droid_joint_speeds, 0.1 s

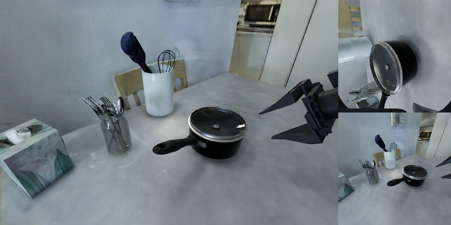R joints 9 99 61 -3 7 95, 471 101 148, 76 0 -65, -65 -2 -76, 60. Camera 393 475 373, 64 -56 -52, -67 -75 -2

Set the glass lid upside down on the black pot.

[0.00, -0.01, -0.02, 0.01, 0.00, 0.02, 0.20]
